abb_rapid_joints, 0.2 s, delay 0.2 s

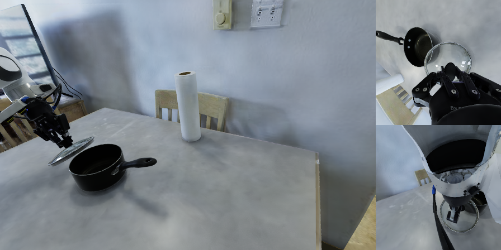R joints 45 29 -15 -113 -21 130 21, 531 226 101, 8 -42 -91, -39 82 -41, 37. Camera 283 -466 435, 75 47 -47, 50 -86 -8
MoveAbsJ [45.1,29.1,-15.1,-112.7,-21.0,130.3,20.9], vmax, fine, tool0;
g_MoveTo 36.5;

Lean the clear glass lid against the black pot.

MoveAbsJ [50.4,29.5,-18.6,-112.8,-28.4,123.0,28.7], vmax, fine, tool0;
g_MoveTo 0.4;
